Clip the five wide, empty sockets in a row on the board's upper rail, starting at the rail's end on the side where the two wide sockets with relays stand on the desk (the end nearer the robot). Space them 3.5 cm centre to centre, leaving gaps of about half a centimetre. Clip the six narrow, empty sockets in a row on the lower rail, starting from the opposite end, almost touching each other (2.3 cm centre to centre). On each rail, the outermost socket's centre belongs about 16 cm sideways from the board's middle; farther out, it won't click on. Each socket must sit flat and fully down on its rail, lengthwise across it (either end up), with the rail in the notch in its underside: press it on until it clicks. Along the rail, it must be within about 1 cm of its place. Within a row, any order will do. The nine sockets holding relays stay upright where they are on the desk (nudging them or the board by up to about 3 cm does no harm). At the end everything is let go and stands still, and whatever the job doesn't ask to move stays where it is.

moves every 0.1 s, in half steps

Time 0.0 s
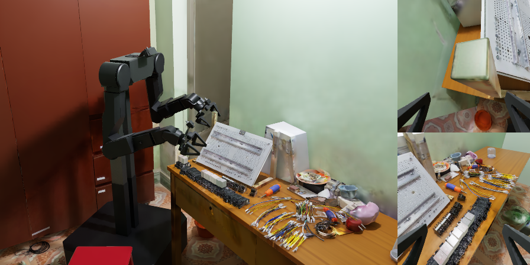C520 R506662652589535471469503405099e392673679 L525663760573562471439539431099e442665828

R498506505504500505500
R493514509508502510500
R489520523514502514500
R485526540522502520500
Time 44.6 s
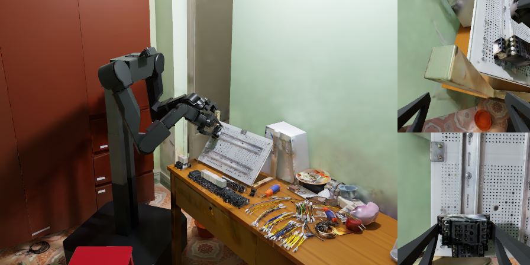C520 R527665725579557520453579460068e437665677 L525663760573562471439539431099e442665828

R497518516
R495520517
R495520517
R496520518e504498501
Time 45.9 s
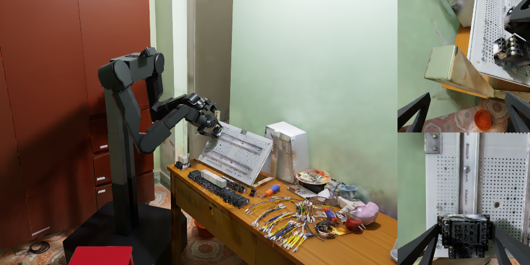C520 R527667728579558520452578460068e437665678 L525663760573562471439539431099e442665828

hold
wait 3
R501502502
R501504502
R503504503
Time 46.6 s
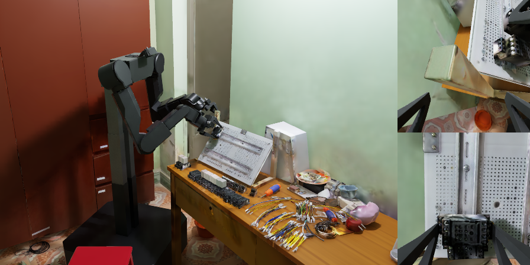C520 R528668728578558521452578459068e437665678 L525663760573562471439539431099e442665828

R503504503501500502490
R503504503
R503504503
R503502503
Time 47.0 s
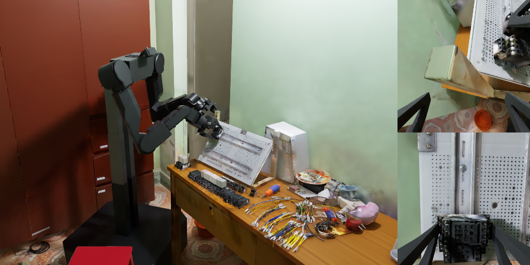C520 R528669728578560520451577459068e437665678 L525663760573562471439539431099e442665828

R504502505503502501490
R504500505
R505498507e508496497
R504496505e508494493
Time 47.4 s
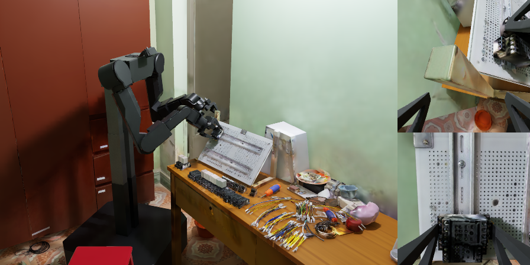C520 R528670729577560520450578461068e438665678 L525663760573562471439539431099e442665828

R504498499
R504498501
R505498502
R505500502
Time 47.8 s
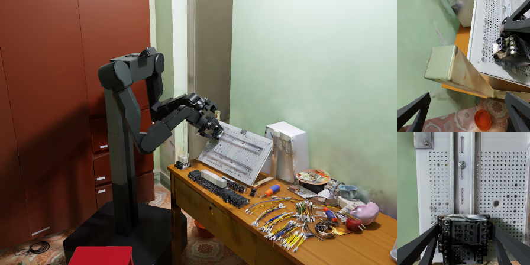C520 R528670729578560520450578461068e438665678 L525663760573562471439539431099e442665828

R504502505
R503502508
R501504508
R503506508
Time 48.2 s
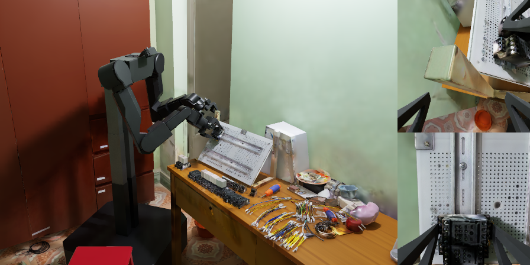C520 R529670729578559520451578461068e438665678 L525663760573562471439539431099e442665828

R503508508e508494493
R502508510e509494495
R500506511
R500508511
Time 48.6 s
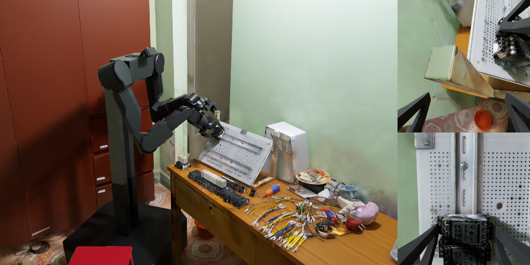C520 R530671730578559519451578461068e439664677 L525663760573562471439539431099e442665828

R500510511
R500512511
R500508511
R497510510
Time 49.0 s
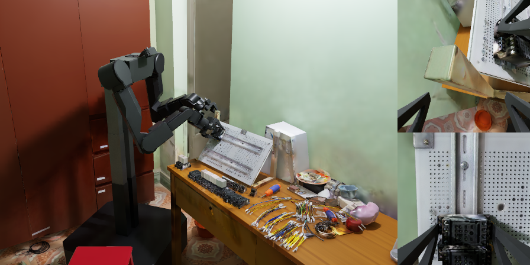C520 R531671730579558520452578461068e439664677 L525663760573562471439539431099e442665828

R497514510
R496514508
R496514508e504498494
R496514506e504496494
R495514508
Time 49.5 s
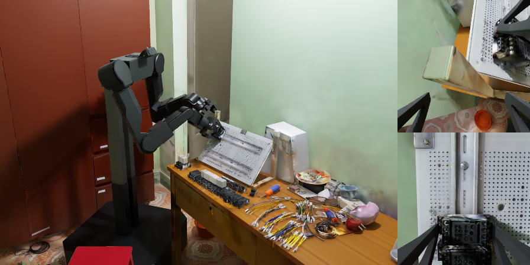C520 R531671730579558519452579461068e440664677 L525663760573562471439539431099e442665828

R495514508
R495514508
R495514508
R495514508
R495514508
R496512506
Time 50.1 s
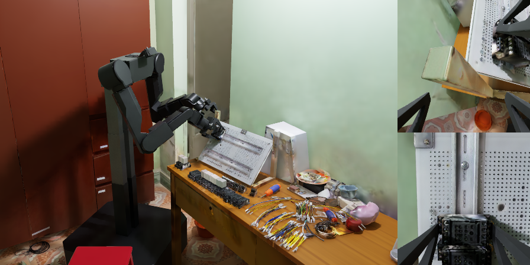C520 R531671730579558520452579461068e440664677 L525663760573562471439539431099e442665828

R496510506
R496510508
R495512508
R494512506
R496512506
R496510508
R496510506
R496512506
R496512506
R497508503499498503504
R499502503
R499502503499498503527
R497502503501498502527
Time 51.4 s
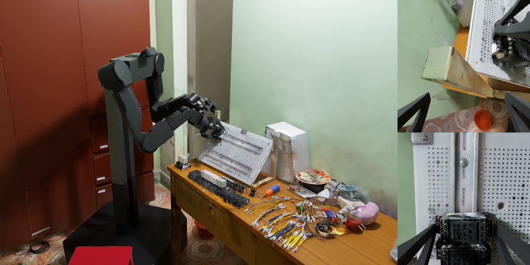C520 R531672731578559520452578461075e440663677 L525663760573562471439539431099e442665828

R500500500500500500519
R502496495
R502496495
R502496495
R502496495
R497490491
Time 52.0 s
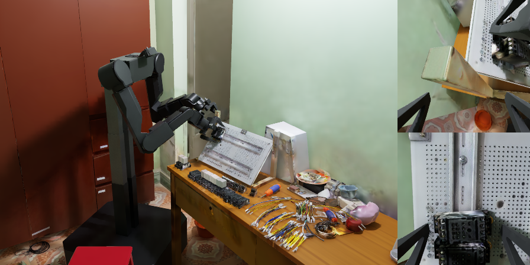C520 R530672731578559521451578460094e440663677 L525663760573562471439539431099e442665828

R491484488
R481470477
R475456471
R471446462
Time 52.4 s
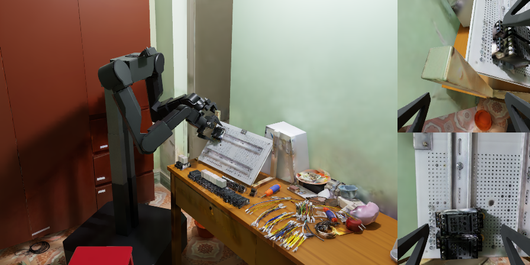C520 R526669727577561520450576459094e439663674 L525663760573562471439539431099e442665828

R467446463501500497500
R469476456491504505500
R473504450481506513500
R479526448475506520500
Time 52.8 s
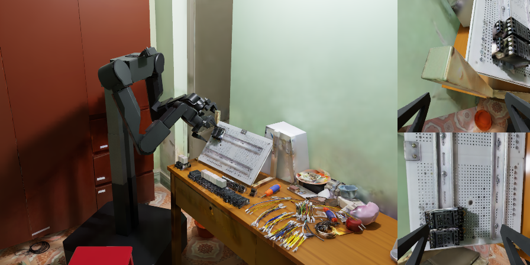C520 R519669719570570513441567455094e439662670 L525663760573562471439539431099e442665828

R485532446471506521500
R482540451472506523500
R480550450475504520500
R498532435476508509500e511470447
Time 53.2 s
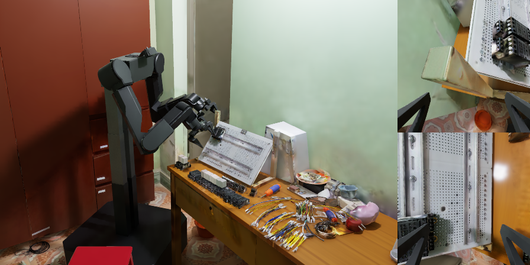C520 R514676713562579501434553447094e443658662 L525663760573562471439539431099e442665828

R500518464491504505500
hold
R501498508
R503498508
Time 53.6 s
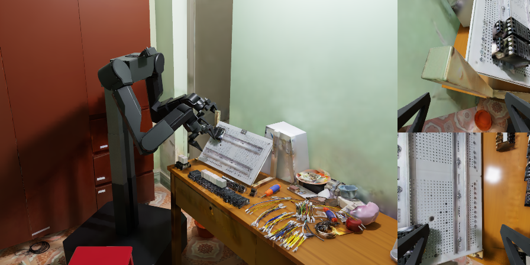C520 R514679707559580496431548446094e442656658 L525663760573562471439539431099e442665828

R502498506
R502496506
R501498504
hold
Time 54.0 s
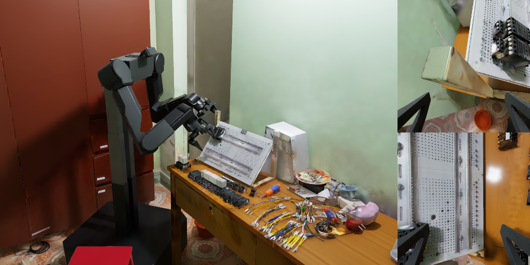C520 R514678708560580497431549446094e443656659 L525663760573562471439539431099e442665828

hold
hold
R492512484494500502500
R492512484494500502500
R493510488
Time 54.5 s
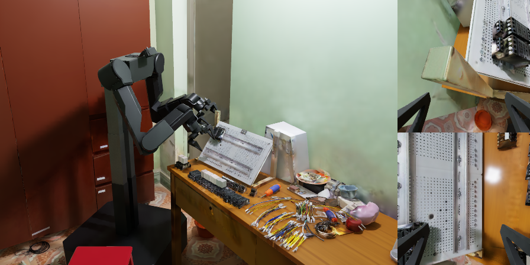C520 R514679708559580496432548445094e443656659 L525663760573562471439539431099e442665828

R496506489
R497506491
R497504491
R497504491
R497504492
R501502496
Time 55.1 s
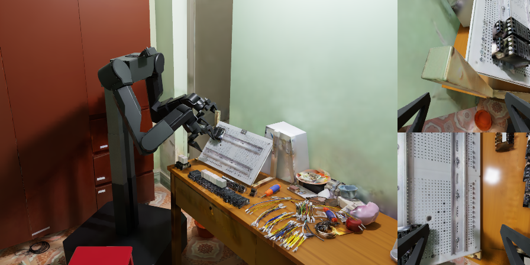C520 R514679707559580495431547445094e442656658 L525663760573562471439539431099e442665828

hold
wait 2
R494510489497500503500
R494510489
R495508491
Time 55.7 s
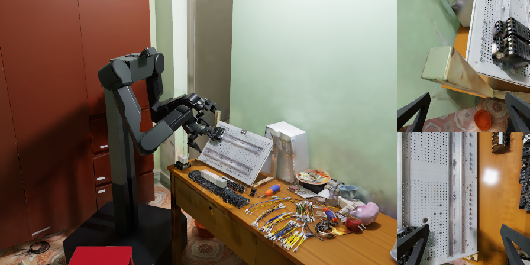C520 R513680706559581494431546445094e442656657 L525663760573562471439539431099e442665828

hold
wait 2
R493518486493500505494
R491518486493500505494
R493512488497500503495
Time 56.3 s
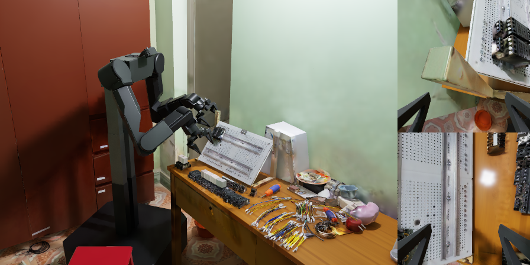C520 R512682704557581492430543443088e441655656 L525663760573562471439539431099e442665828

hold
hold
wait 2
R499500496506502494500
R497500491512504487500
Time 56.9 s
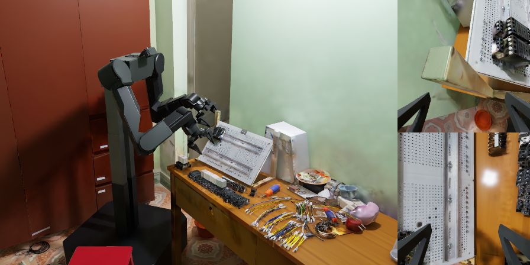C520 R513682703560580493431548446088e440655654 L525663760573562471439539431099e442665828

R489504487508502493500
R484508491508502493500e460518495
R491500499512502487500e454524502
R482502504516502490500
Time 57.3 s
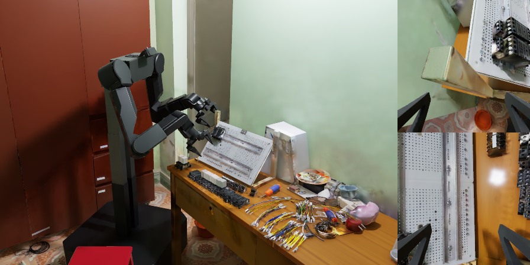C520 R511683701565576498433555450088e433657652 L525663760573562471439539431099e442665828

R490498495507502495500
R499494492
R503490501
R503492503
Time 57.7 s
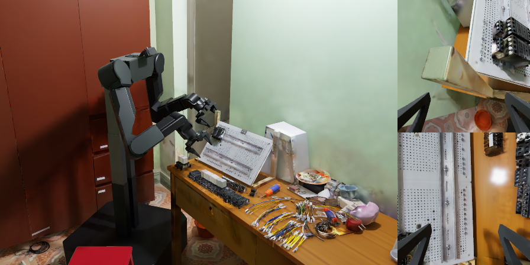C520 R511684700566575498434557451088e431657651 L525663760573562471439539431099e442665828

R503492503
R501494502
R501496502
hold
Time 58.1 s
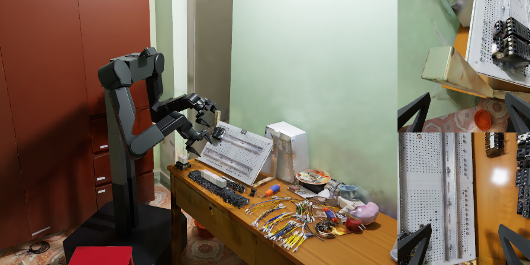C520 R511683700566575498434557452088e431658651 L525663760573562471439539431099e442665828

hold
hold
Re489516521
Re478532544
R495502515e472542563
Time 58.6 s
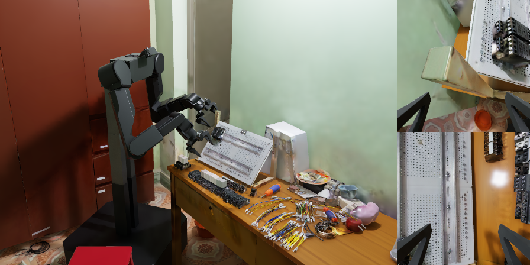C520 R512683699567574498434557451088e428661655 L525663760573562471439539431099e442665828

R492502518e472542568
R495500508e470538569
R490504508e468538576
R485510516506500506500e462538584
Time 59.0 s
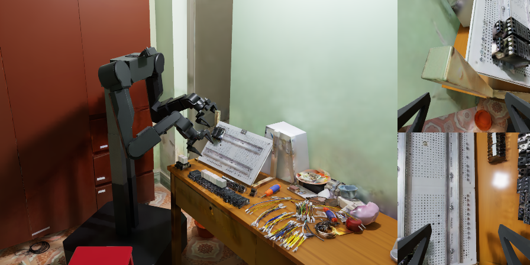C520 R513681698568573497435558450088e425666663 L525663760573562471439539431099e442665828

R486512514506500506500e457540592
R489508504e452540607
R492504503e445546631
R491510510
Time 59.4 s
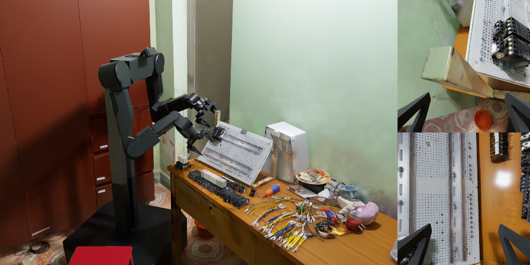C520 R513680699569572498436560452088e423668669 L525663760573562471439539431099e442665828

R484518508501498508500e458532601
R490510502498498507500e462526588
R487514505501500508500
R483516512502498510500
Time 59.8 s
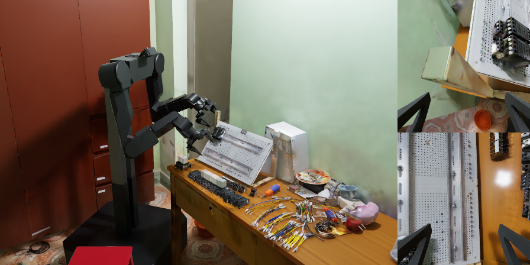C520 R513681700569572498436560453088e420671677 L525663760573562471439539431099e442665828

R489510504498496507500e479512548
R492508501498498505500e479512548
R487514505503500508500
R484516508501498508500
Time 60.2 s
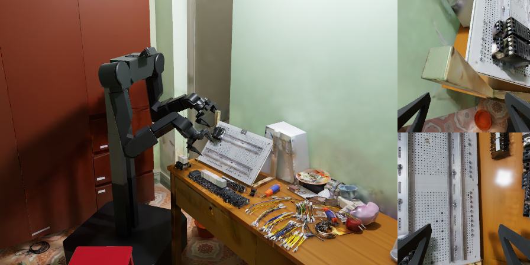C520 R512681700569572499436560453088e418672680 L525663760573562471439539431099e442665828

R487512498498500507500
R489508500498500505500
R493506505
hold
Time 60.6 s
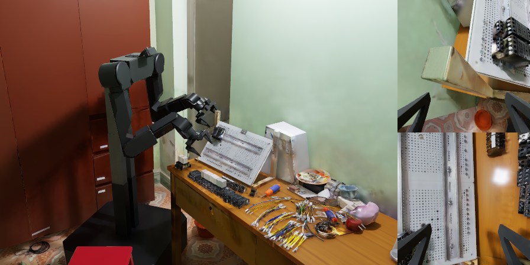C520 R511682700567574499435558452088e417672682 L525663760573562471439539431099e442665828

hold
hold
hold
hold
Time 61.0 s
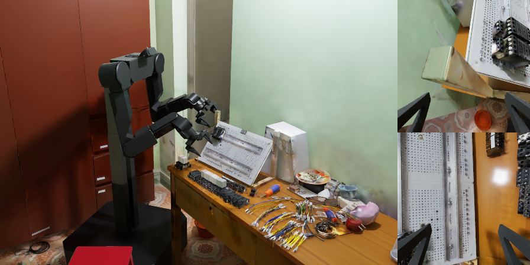C520 R511682700567574498434558452088e418672682 L525663760573562471439539431099e442665828

hold
R497506492491502512500
R493512488482502521500
R502506489473496525500
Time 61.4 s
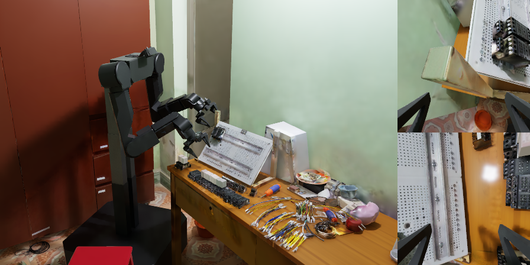C520 R507686701559581495427550452088e420671681 L525663760573562471439539431099e442665828

R508500469468498522500
R495514457467498525500e547476466
R476534458470500530500
R458556460477502532500
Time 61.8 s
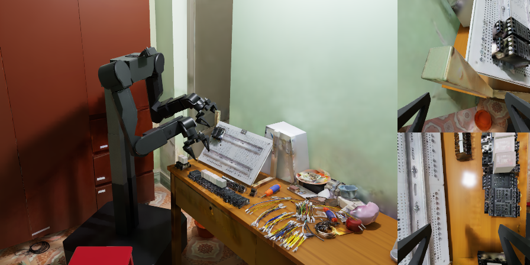C520 R505688694542588477420524444088e430667674 L525663760573562471439539431099e442665828

R462546448473500525500e440530545
R462538448482504521500e424538566
R454548479499510520500
R477528485496502512500
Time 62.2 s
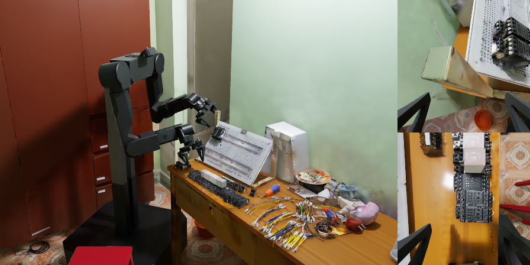C520 R497696687530590467418506443088e420672681 L525663760573562471439539431099e442665828

R495512474492502507500e483506523
R494510472491502505500e478510534
R489514493501506504500
R491516505
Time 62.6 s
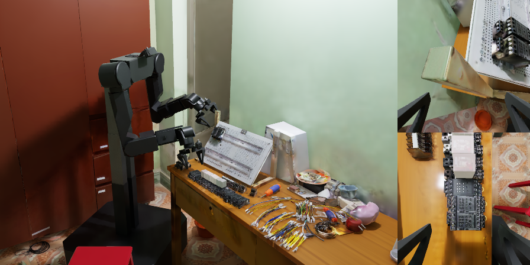C520 R496698683526589463417501444088e417673686 L525663760573562471439539431099e442665828

R501512496501500502500e492504518
R501514496e490504521
R495520504507502502500
R496520501
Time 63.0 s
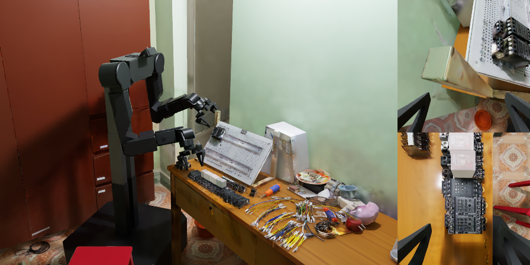C520 R496701683526589463417501444088e416673688 L525663760573562471439539431099e442665828

R499512496501500502500
R499506498
hold
hold
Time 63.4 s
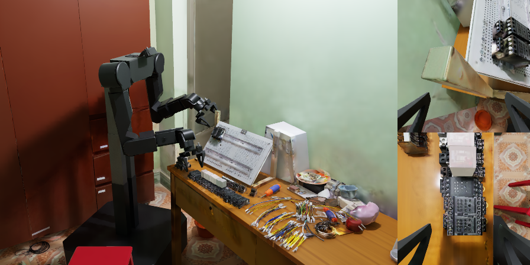C520 R496702683525590463417500444088e416673688 L525663760573562471439539431099e442665828

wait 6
R501504497
R501508497
R501516497501502502500
R502520495
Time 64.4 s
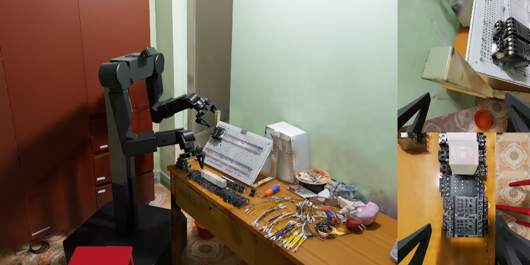C520 R496705683524590464417500444088e416673688 L525663760573562471439539431099e442665828

R502524495
R501524496
R499520498
R500514500
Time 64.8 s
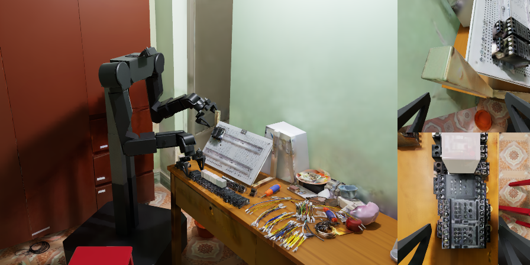C520 R496709682524590463417499444088e416673688 L525663760573562471439539431099e442665828

R501506502500500500491e506498487
R501502504502500499491e506498487
R503498503497498499495
R505496496
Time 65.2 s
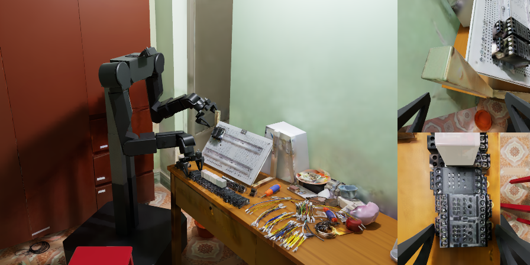C520 R495710683523591465416500445079e416673688 L525663760573562471439539431099e442665828

R505496496
R506494498
R506496498499498498476
R505496496499498498476
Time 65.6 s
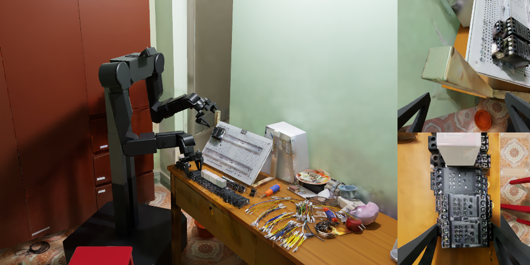C520 R496710683523590464416500445069e416673687 L525663760573562471439539431099e442665828

R503496497499500498486
R503496497499500498487
R504496499500500500487
hold
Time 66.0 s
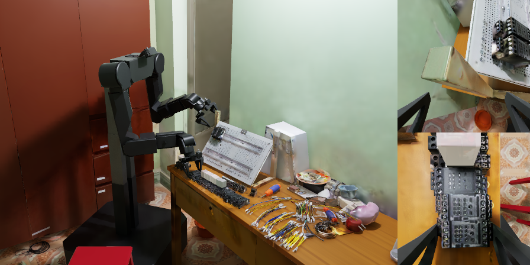C520 R496710683523590464416500445069e416673687 L525663760573562471439539431099e442665828

R504498499
R499490503
R499482503
R499462504
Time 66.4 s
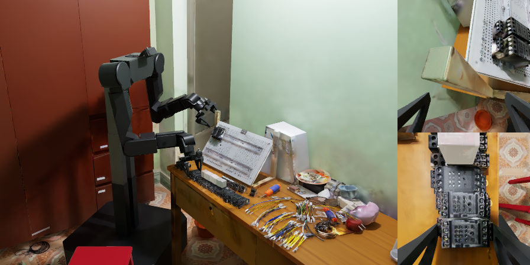C520 R495708683521591464417498445069e416673687 L525663760573562471439539431099e442665828

R499442504
R521432522506498487490
R539432537512498481490
R550440550517496477490e522498543
